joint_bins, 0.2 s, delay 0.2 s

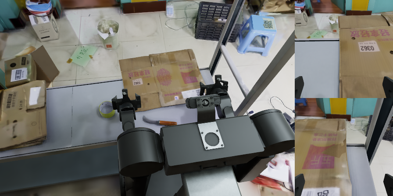R joints 4 6 -2 -105 -5 0 32, 448 -235 114, 94 0 -35, 0 -100 2, 99. L joints -5 -5 0 105 5 0 -33, 437 227 99, 92 -1 -40, -1 -100 0, 99. Camera -194 203 1113, 51 -7 -86, -15 -99 0

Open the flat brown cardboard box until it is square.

120 128 134 131 128 132 141 212 127 121 116 129 112 121 130 239
